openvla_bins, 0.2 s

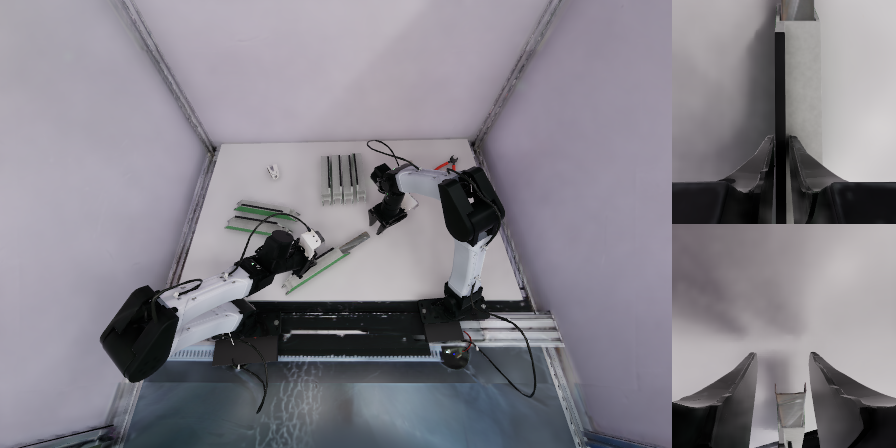R 146 9 933, 0 52 86, 53 73 -44, 37. L -73 117 851, 67 -9 74, 56 71 -42, 7. Camera 852, -3 -49 -87

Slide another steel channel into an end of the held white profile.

128 128 128 127 128 128 103 128 128 128 128 128 128 0
